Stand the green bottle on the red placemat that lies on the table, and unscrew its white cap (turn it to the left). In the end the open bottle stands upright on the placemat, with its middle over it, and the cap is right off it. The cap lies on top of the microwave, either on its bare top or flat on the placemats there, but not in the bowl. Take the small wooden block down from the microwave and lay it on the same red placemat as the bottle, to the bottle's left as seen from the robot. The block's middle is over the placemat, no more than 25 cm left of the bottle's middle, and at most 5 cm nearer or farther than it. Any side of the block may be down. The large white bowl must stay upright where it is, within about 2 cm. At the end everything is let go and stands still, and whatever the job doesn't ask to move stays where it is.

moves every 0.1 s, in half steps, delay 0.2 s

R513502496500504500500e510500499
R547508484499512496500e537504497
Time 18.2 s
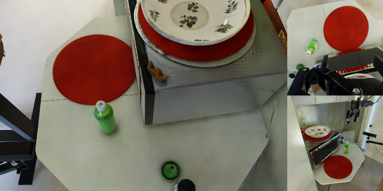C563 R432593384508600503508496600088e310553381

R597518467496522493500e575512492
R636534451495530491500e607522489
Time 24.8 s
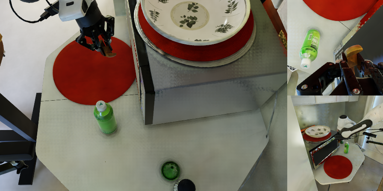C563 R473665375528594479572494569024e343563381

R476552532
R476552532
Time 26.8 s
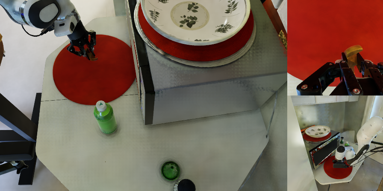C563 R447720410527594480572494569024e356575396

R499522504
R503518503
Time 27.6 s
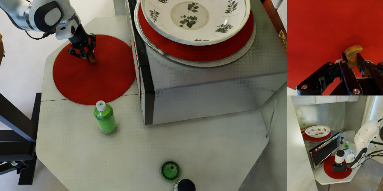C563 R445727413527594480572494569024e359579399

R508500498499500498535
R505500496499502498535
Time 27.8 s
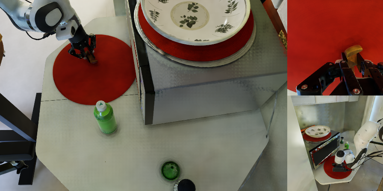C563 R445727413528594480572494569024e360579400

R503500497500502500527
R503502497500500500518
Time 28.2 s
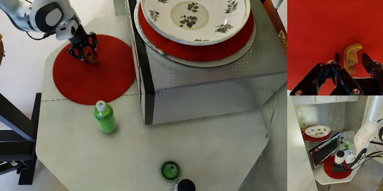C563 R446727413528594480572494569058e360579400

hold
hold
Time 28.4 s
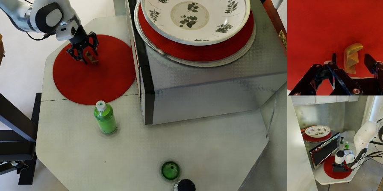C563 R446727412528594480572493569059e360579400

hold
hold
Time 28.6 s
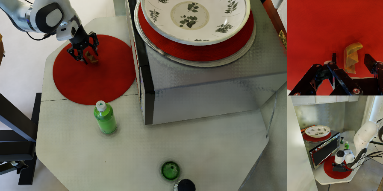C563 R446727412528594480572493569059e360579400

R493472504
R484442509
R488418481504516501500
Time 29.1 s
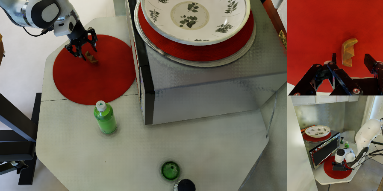C563 R445717412528594480575492565059e354573396

R519450425515532502500
R519454432513532502500
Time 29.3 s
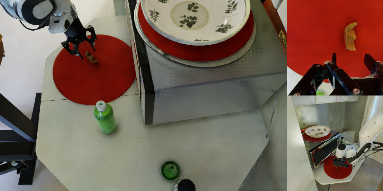C563 R447709403525595482583489554059e350569391

R519450432514534504500
R521448425514534504500
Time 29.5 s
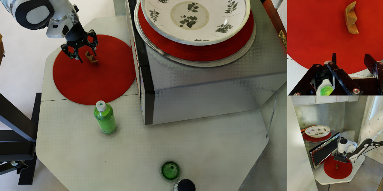C563 R449705396523596484589486543059e348567387

R522448427514534504500
R522450429512534505500
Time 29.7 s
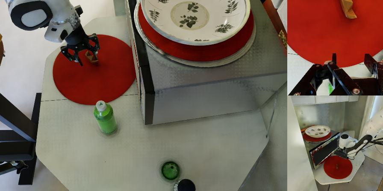C563 R452699387519597486594485529059e347566384

R523450430512534507500
R525450430510534505500
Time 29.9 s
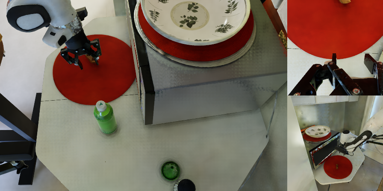C563 R454694379517598488598485516059e345565381

R524450428510536505500
R524450426510536505500
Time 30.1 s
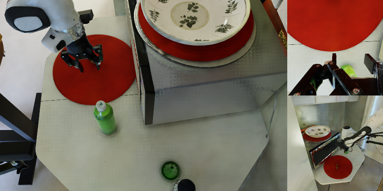C563 R456689373514598490599486505059e345565380

R524450426511536507500
R526452425509536508500
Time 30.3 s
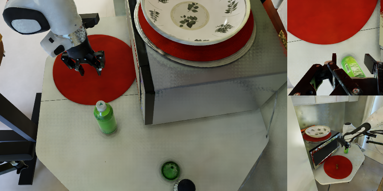C563 R459683363511599492599488488059e346565377

R526450427509534508500
R526450427509536508500
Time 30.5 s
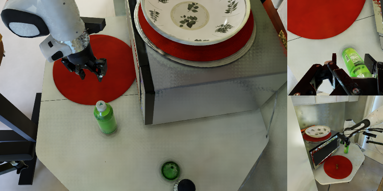C563 R462677355508600495596491473059e347566375

R525450424507536508500
R524452428505534509500
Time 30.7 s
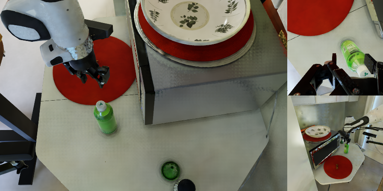C563 R465672347505600497592494460059e350568373

R524454434505532509500
R514474462504518505500
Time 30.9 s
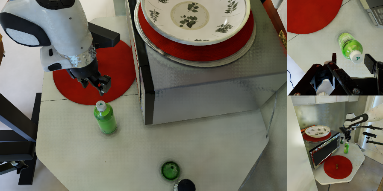C563 R467667339502600498586497449059e353571371

R505494490
R498506507
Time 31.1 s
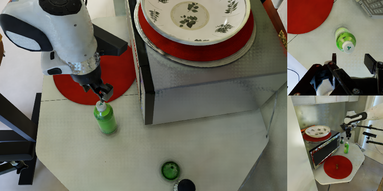C563 R469663333500600500581500442059e355573369

hold
R497496497
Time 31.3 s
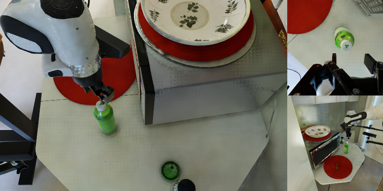C563 R469664335500600500582500442059e356574369

hold
hold
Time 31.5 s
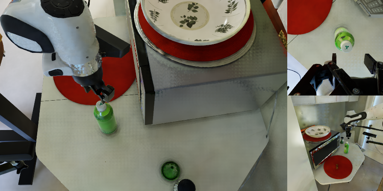C563 R469663334500600500581500442059e356573369

hold
hold
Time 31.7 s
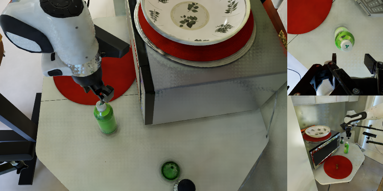C563 R469663334500600500581500442059e356573369

hold
R502522499
R504542501
R506560500
R507560502
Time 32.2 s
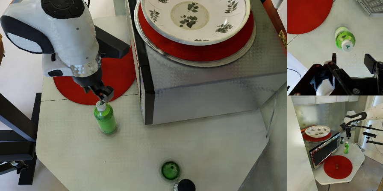C563 R469667334499600500581501442059e357574369

R504550501
R504542501
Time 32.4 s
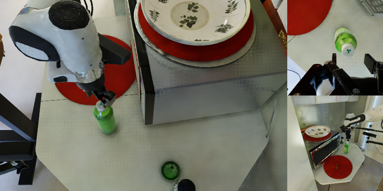C563 R469674334499600500581500442059e358576369

R502530501
R502522501
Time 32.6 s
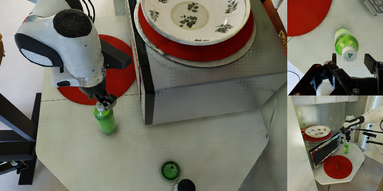C563 R469678334499600500581500442059e359577368

R502510501502500499460
R502506501502500499460
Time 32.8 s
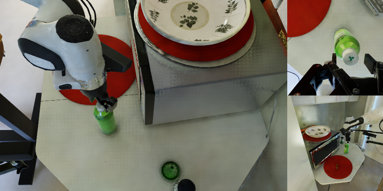C563 R469681334499600500581500442059e360578368

R502500499502500499460
R502500499500500500460
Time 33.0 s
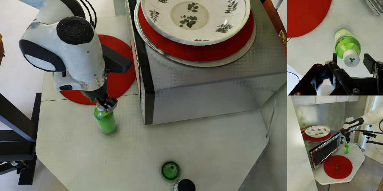C563 R469682335499600500581501442047e360578368

R502500499500500500463
R502500499500500500471
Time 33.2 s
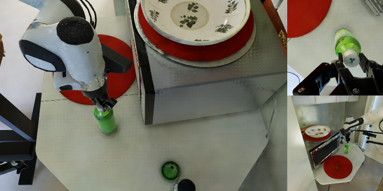C563 R469681334499600500581501442030e360578368

R502490501500500500471
R501478502500500500471
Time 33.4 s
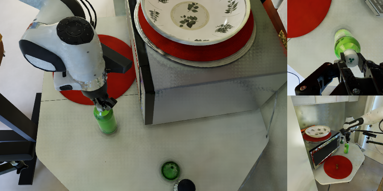C563 R469681335499600500581500442030e360578368

R493466512
R487462520
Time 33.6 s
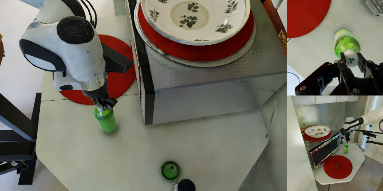C563 R470680335499600500581500442030e360577368

R490480516
R495496504
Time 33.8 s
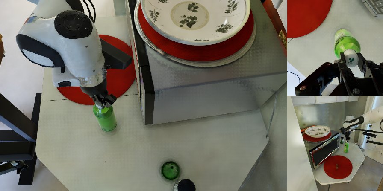C563 R469675337500600500581501442030e358576369

R498506494
hold
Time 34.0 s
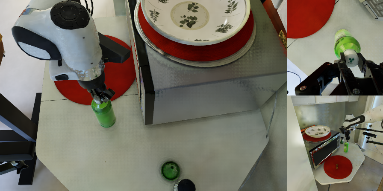C563 R468675338499600500581501442030e358575370

hold
hold
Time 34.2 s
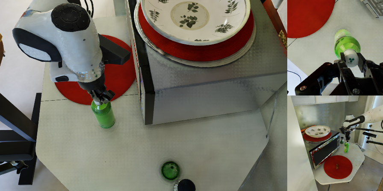C563 R468675337499600500581501442030e358575370

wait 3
R490500522
R482500543
R474500560
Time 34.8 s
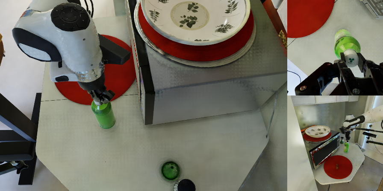C563 R468675338499600500581501442030e357574370

R474500558
R473502556
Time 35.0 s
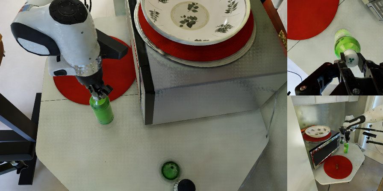C563 R465675345499600500581501442030e354572372

R474500558
R474500560
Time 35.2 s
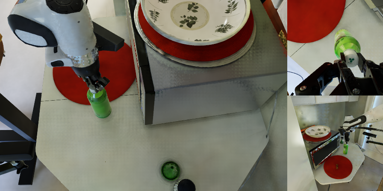C563 R463675351499600500581501442030e352569374

R474500558
R473500556
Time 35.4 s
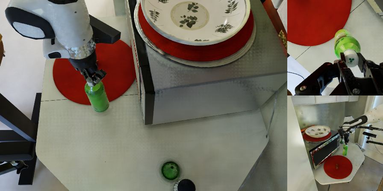C563 R460675357499600500581501442030e349567376

R473500556
R474500558
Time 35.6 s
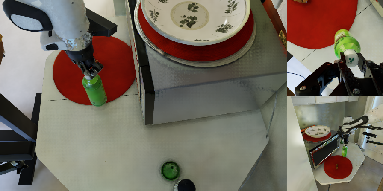C563 R457675363499600500581501442030e346565377

R474500558
R476502553
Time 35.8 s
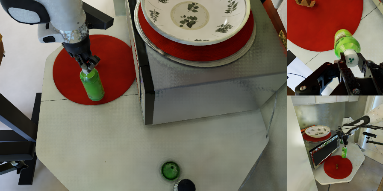C563 R454675370499600500581501442030e344564379

R480502544
R485504534
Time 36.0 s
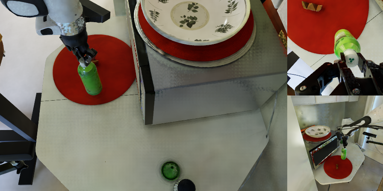C563 R452675376499600500581501442030e341563380

R493502517
R495508510
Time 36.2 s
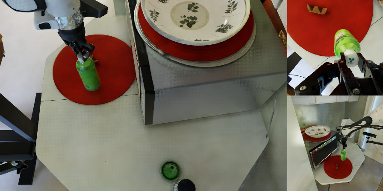C563 R450675379499600500581501442030e340562381

R495514510
R494516514
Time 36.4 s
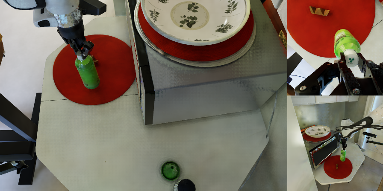C563 R450675380499600500581501442030e340562381

R496512514
R498508509
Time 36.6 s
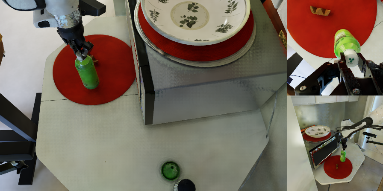C563 R449677382499600500581500442030e340562381

R499512504
R501514502
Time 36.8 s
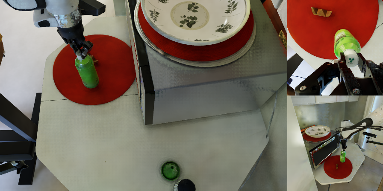C563 R448678383499600500581500442030e340562382

R502518501
R502510501
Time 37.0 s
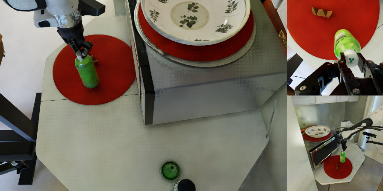C563 R448679383499600500581501442030e340562382

R501504502
hold
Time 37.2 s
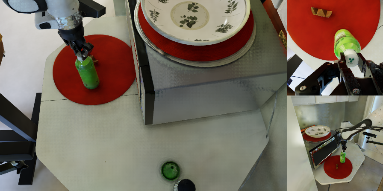C563 R449681383499600500581500442030e341562382

hold
hold
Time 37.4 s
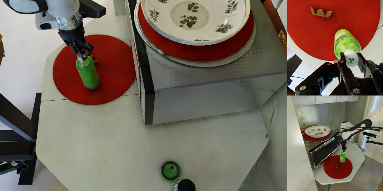C563 R448681383499600500581500442030e341562382

R500504500
R500510500
R500508500500456500490
R500508500500414500490
R500508500502404499490
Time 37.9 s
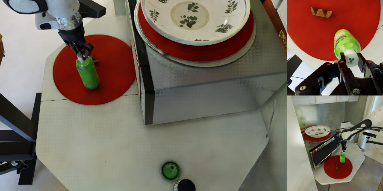C563 R449681383500600499589500454030e341562382

R499508498502404499490
R498508501501404502490
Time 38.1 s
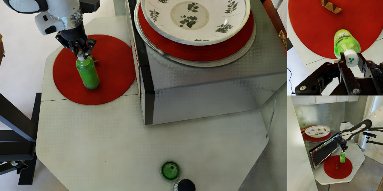C563 R449681383500600499600500490030e341562381

R498508501501406502490
R500508500502406501490
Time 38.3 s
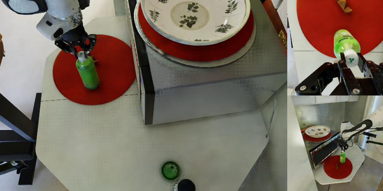C563 R449681383500600499596500527030e341562381

R501508498502404501490
R499500498500446500490
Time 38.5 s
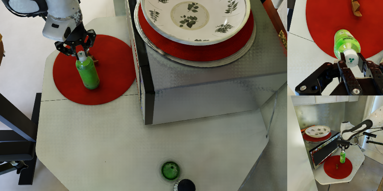C563 R449681383500600499580500560030e341562380

R500492500500490500490
R499478502
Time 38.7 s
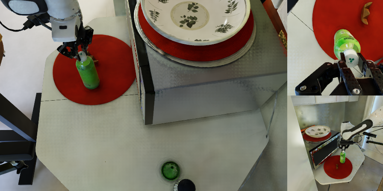C563 R449681383500600500563500577030e341562380

R498468501
R498452501
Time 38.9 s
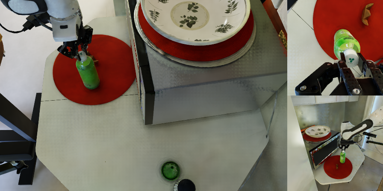C563 R449679383500600499564500577030e340562380

R501444502
R501462502
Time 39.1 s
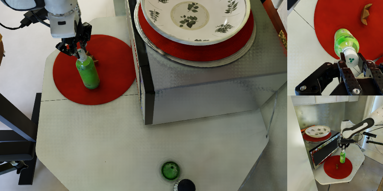C563 R449675383500600499564500577030e338561380

R498490501
R500510500
